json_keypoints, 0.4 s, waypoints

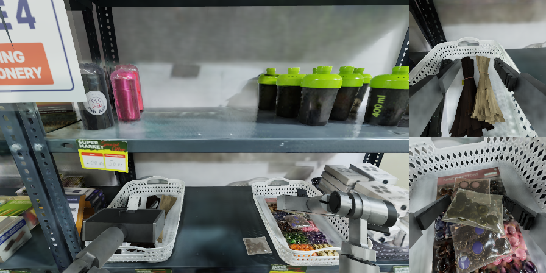R 669 -328 43, 73 -13 -67, -18 -98 -1, 75. L 582 183 133, 93 -3 -36, -3 -100 0, 47. Base. Camera 129 0 516, 94 0 -33, 0 -100 -1
{"right": {"points": [581.1, -312.5, 124.1, 677.0, -281.4, 43.7, 660.0, -374.5, 43.2]}, "left": {"points": [469.7, 186.8, 176.0, 580.7, 149.7, 133.0, 582.9, 217.1, 133.4]}, "base": [0.0, 0.0, 0.000]}

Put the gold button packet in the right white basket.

{"right": {"points": [579.8, -312.1, 121.1, 677.2, -272.6, 40.5, 657.0, -382.7, 40.0]}, "left": {"points": [469.9, 186.9, 176.2, 580.9, 149.5, 133.3, 583.2, 217.5, 133.8]}}
